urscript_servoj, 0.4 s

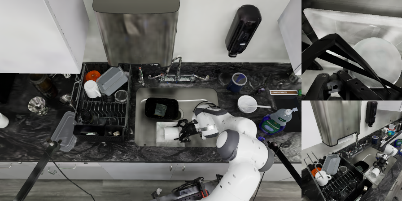R joints -51 54 23 -113 46 133 -155, 516 -88 -91, 22 76 -61, -97 23 -6, 78. Camera 95 193 1330, 43 -13 -89, -29 -96 0
servoj([-0.8918, 0.9353, 0.4016, -1.9677, 0.8047, 2.3289, -2.6976])
rq_move(31)

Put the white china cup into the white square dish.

servoj([-0.9261, 0.9721, 0.4507, -1.9690, 0.7381, 2.3858, -2.6738])
rq_move(145)
